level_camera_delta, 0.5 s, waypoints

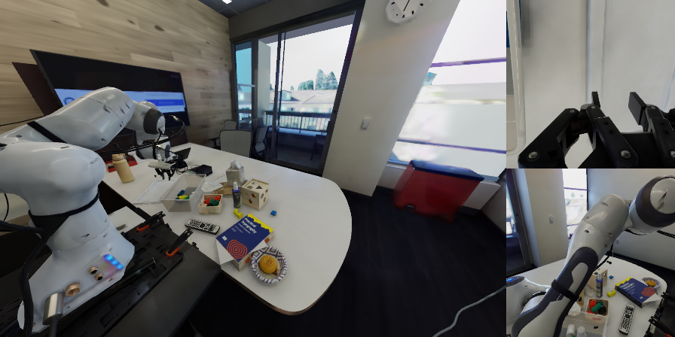R -680 551 959, -19 98 4, -98 -19 -8, 41. Camera 660, 0 44 90, 100 1 0

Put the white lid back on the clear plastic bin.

R497602525500501500501
